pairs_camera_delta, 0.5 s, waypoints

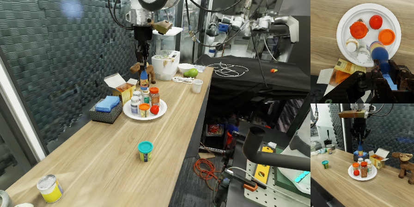R -50 -157 718, -2 84 54, -22 52 -82, 15. Camera 470, 0 -85 -52

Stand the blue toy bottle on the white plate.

position x=+0 y=-8 z=+15 rotation rx=-1.2 ry=+0.2 rz=-1.4 grip=-15
